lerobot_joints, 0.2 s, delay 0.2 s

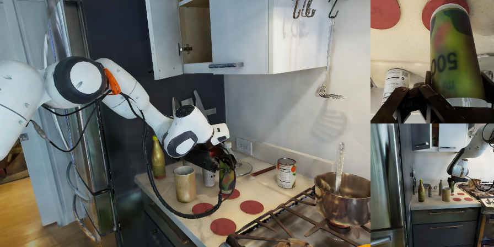R joints 6 43 -12 -95 34 176 -20, 810 -106 137, 60 -10 -80, 22 97 4, 63. Camera -1 -569 565, 75 62 -25, 62 -78 -9
{"j1.pos": 6.4, "j2.pos": 43.4, "j3.pos": -12.1, "j4.pos": -95.4, "j5.pos": 34.2, "j6.pos": 175.6, "j7.pos": -20.0, "grip.pos": 72}

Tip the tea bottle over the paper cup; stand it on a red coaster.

{"j1.pos": 6.1, "j2.pos": 43.4, "j3.pos": -11.6, "j4.pos": -95.0, "j5.pos": 33.2, "j6.pos": 178.0, "j7.pos": -22.6, "grip.pos": 26}
